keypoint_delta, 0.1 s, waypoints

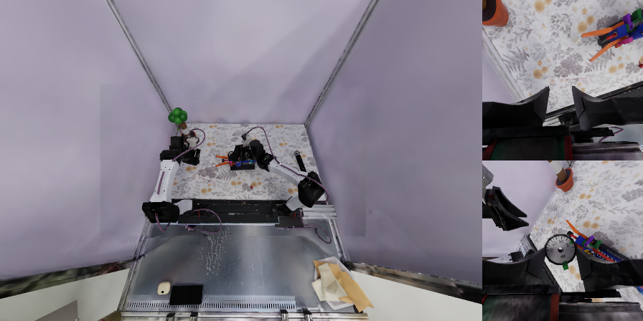R -45 756 473, -79 36 49, 60 55 57, 70. L -293 769 446, 19 82 54, 94 0 -34, 50. Camera 972, 0 87 50, 100 0 0

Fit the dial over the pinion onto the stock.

R502489506535559515491501472 L500500500504499499496500502
